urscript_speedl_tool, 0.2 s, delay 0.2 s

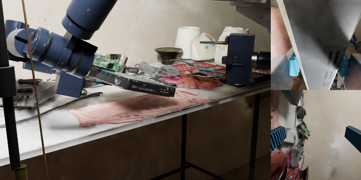R 227 247 1341, -92 0 39, 0 -100 0, 85. L -83 294 1240, 88 29 37, 24 -95 18, 34. Camera 394, 0 26 97, 100 0 0

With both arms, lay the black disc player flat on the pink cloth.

speedl(in_tool([0.000, 0.000, 0.000, 0.00, 0.00, 0.00]), a=5) # right
rq_move(18) # right
speedl(in_tool([-0.047, -0.030, 0.020, 0.00, 0.00, 0.00]), a=5) # left
rq_move(255) # left
